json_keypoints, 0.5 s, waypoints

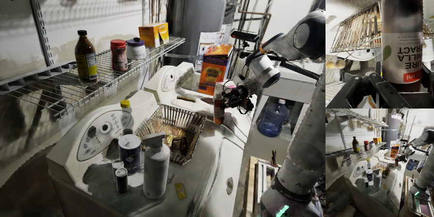R 347 -235 149, 59 74 -32, -74 66 15, 57. Camera 278 650 630, 33 -79 -53, -91 -42 6
{"arm": {"points": [275.3, -324.1, 187.3, 374.9, -260.6, 143.5, 318.2, -210.2, 154.8]}}

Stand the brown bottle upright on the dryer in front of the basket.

{"arm": {"points": [257.1, -289.5, 133.3, 350.8, -213.4, 119.3, 323.0, -188.4, 119.4]}}
